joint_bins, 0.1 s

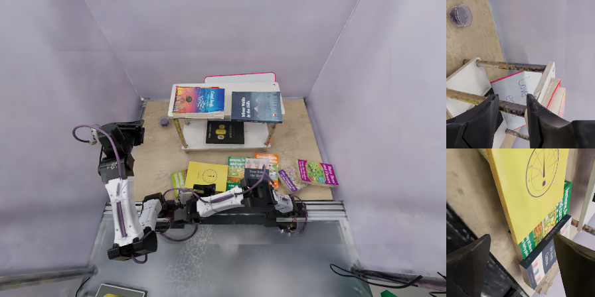R joints 97 126 95 -67 49 20, 75 59 76, 74 -2 -67, 66 -17 74, 72. L joints 15 44 66 -42 1 -75, 266 335 360, 90 22 -37, 41 -17 90, 33. Camera -176 -3 952, 49 1 -87, 0 -100 -1

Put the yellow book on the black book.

127 129 124 133 128 127 211 129 128 128 129 130 129 100
